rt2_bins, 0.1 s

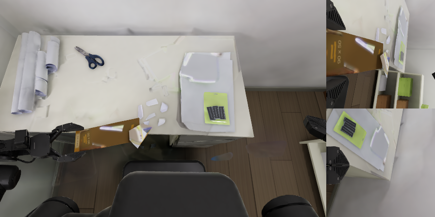R 269 -454 220, 76 31 -57, 37 -93 -1, 0. L 224 319 59, 22 -88 -42, -96 -26 4, 91. Camera 147 9 724, 30 0 -95, 1 -100 0

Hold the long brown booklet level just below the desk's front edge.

0 128 128 128 128 128 128 255 114 115 133 126 130 119 89
